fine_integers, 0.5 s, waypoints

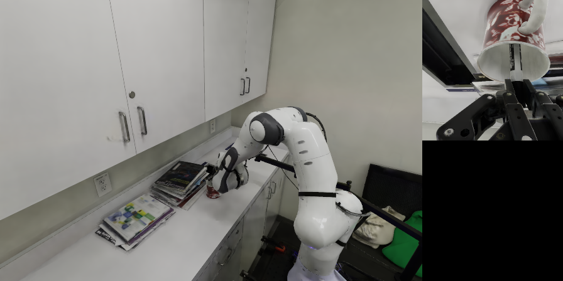R 617 -270 122, 57 -26 -78, 28 95 -12, 18. Camera 25 597 866, 52 -75 -42, -82 -57 0
61670,-27016,12210,2968,24678,-2695,1835

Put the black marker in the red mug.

62328,-27245,12186,2876,24620,-2666,17
